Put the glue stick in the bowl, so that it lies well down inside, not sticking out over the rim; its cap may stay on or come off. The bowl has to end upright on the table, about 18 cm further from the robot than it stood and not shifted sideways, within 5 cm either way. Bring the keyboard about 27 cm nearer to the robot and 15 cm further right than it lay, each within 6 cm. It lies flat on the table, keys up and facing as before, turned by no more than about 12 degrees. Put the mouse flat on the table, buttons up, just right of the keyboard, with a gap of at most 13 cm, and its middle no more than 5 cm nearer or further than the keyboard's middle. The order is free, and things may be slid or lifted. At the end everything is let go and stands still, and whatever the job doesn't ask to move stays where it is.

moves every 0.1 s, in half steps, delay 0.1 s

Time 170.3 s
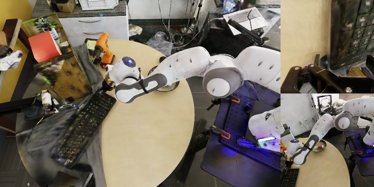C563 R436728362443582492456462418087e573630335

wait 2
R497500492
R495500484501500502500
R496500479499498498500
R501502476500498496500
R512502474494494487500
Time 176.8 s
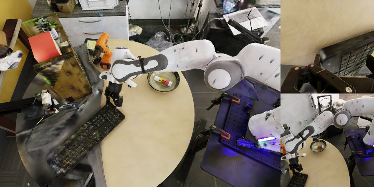C563 R457727338480578441563464431087e574630338

R550494436504498460500
R554496443510498459500
R560498449516496457500
R563502454523494457500
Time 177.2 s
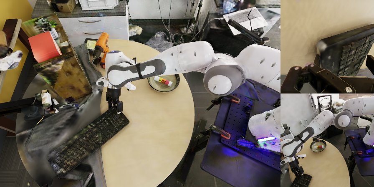C563 R462726330494581442557455431087e572627334

R565504457527492457500
R566504459527492460500
R570506461527492460500
R572506460525494461500
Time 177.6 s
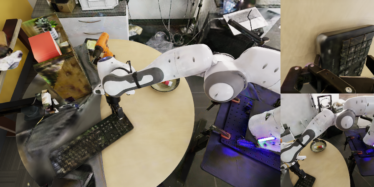C563 R468726323511586451551453428087e569624329

R573504459523496462500
R572504460523498465500
R569502459519500467500
R569500459518500468500
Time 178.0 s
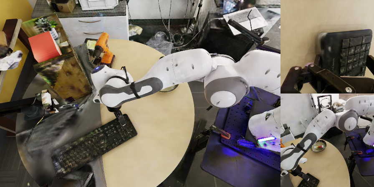C563 R475726316525588459543452424087e567622324

R568498458516500469500
R566498454517502471500
R565498450517504471500
R567498444515504472500
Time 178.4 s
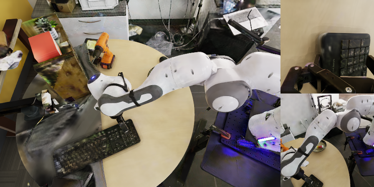C563 R481726309535586464536452420087e566620320

R566498440514506470500
R567496433513508471500e493464469
R565496427513510471500
R563496419509512473500
